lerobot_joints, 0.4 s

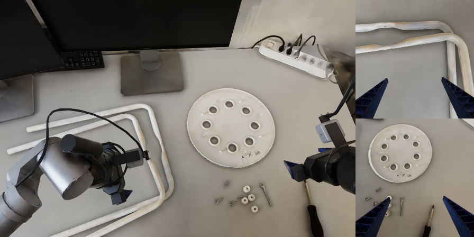R joints 2 -59 -18 -138 -61 84 -72, 348 -317 196, 55 16 -82, 26 -96 -1, 103. L joints -32 56 -31 -114 63 76 120, 364 169 81, 18 -33 -93, -97 -23 -11, 103. Camera 151 28 838, 46 -3 -89, -7 -100 0
{"right_j1.pos": 2.1, "right_j2.pos": -58.9, "right_j3.pos": -18.1, "right_j4.pos": -138.1, "right_j5.pos": -61.5, "right_j6.pos": 83.6, "right_j7.pos": -72.4, "right_grip.pos": 100, "left_j1.pos": -31.8, "left_j2.pos": 56.1, "left_j3.pos": -30.9, "left_j4.pos": -113.7, "left_j5.pos": 62.6, "left_j6.pos": 75.8, "left_j7.pos": 119.5, "left_grip.pos": 100}

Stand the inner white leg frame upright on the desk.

{"right_j1.pos": 2.1, "right_j2.pos": -58.9, "right_j3.pos": -18.1, "right_j4.pos": -138.1, "right_j5.pos": -61.5, "right_j6.pos": 83.6, "right_j7.pos": -72.4, "right_grip.pos": 100, "left_j1.pos": -37.1, "left_j2.pos": 55.1, "left_j3.pos": -38.7, "left_j4.pos": -114.5, "left_j5.pos": 58.1, "left_j6.pos": 74.8, "left_j7.pos": 120.5, "left_grip.pos": 100}
